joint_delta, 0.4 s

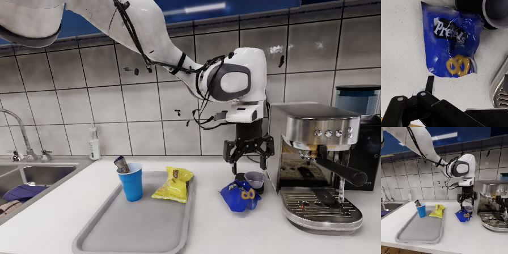R joints 7 43 -49 -102 39 127 97, 527 -381 129, 0 -1 -100, 37 -93 1, 87. Camera -3 -337 414, 94 22 -25, 21 -97 -7

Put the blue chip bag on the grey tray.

R481538536522523520499501
